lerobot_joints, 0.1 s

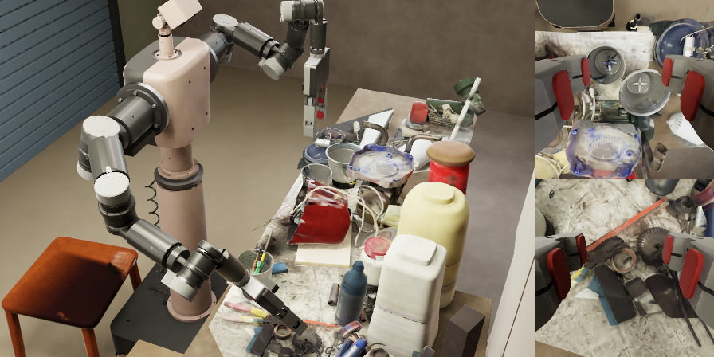R joints -17 40 17 -34 113 77 -84, 523 -419 67, 27 46 -84, 87 -50 0, 106. L joints -165 -108 123 -76 -44 144 119, 390 278 254, -1 6 -100, 6 100 6, 100. Camera 883 -1532 1310, -29 77 -56, 94 35 0
{"right_j1.pos": -17.0, "right_j2.pos": 39.9, "right_j3.pos": 17.0, "right_j4.pos": -34.1, "right_j5.pos": 112.9, "right_j6.pos": 77.3, "right_j7.pos": -84.1, "right_grip.pos": 100, "left_j1.pos": -165.4, "left_j2.pos": -107.9, "left_j3.pos": 122.7, "left_j4.pos": -75.8, "left_j5.pos": -44.0, "left_j6.pos": 143.7, "left_j7.pos": 118.8, "left_grip.pos": 95}

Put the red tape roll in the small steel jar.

{"right_j1.pos": -17.0, "right_j2.pos": 39.6, "right_j3.pos": 16.7, "right_j4.pos": -34.9, "right_j5.pos": 113.4, "right_j6.pos": 77.3, "right_j7.pos": -83.9, "right_grip.pos": 100, "left_j1.pos": -165.4, "left_j2.pos": -107.9, "left_j3.pos": 122.7, "left_j4.pos": -75.8, "left_j5.pos": -44.0, "left_j6.pos": 143.7, "left_j7.pos": 118.8, "left_grip.pos": 95}
